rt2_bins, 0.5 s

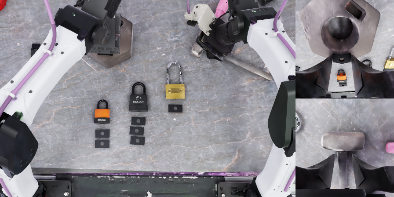R 426 -198 19, 12 40 -91, 90 -44 -8, 42. L 402 113 95, 32 -1 -95, -5 -100 -1, 42. Camera 142 -6 851, 15 0 -99, 1 -100 0

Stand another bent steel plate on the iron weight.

0 127 128 127 127 129 128 163 128 127 127 128 128 128 163
